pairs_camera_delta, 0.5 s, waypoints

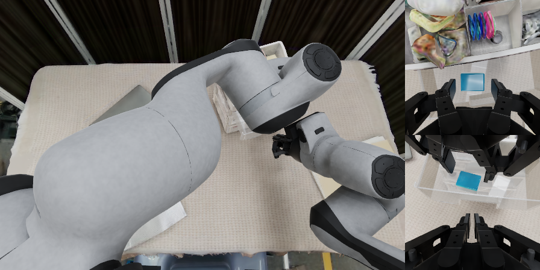R 223 12 692, -23 -17 96, 90 -41 14, 8. L 181 -61 702, -3 17 99, 99 -15 5, 53. Camera 831, 0 -34 -94

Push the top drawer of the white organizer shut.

R: position x=-6 y=-17 z=+6 rotation rx=+0.0 ry=+0.0 rz=+0.1 | L: position x=-81 y=+15 z=-56 rotation rx=-0.3 ry=+0.0 rz=+0.0
